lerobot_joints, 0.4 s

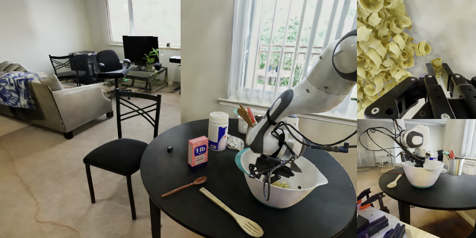R joints -4 27 1 -133 24 164 12, 528 -32 41, 7 11 -99, 61 78 14, 17. Camera -93 513 701, 87 -25 -42, -28 -96 0
{"j1.pos": -4.3, "j2.pos": 26.5, "j3.pos": 1.1, "j4.pos": -132.8, "j5.pos": 24.5, "j6.pos": 163.5, "j7.pos": 12.4, "grip.pos": 19}

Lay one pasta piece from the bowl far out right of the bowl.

{"j1.pos": -4.2, "j2.pos": 25.9, "j3.pos": 1.0, "j4.pos": -133.7, "j5.pos": 24.4, "j6.pos": 163.8, "j7.pos": 12.5, "grip.pos": 20}
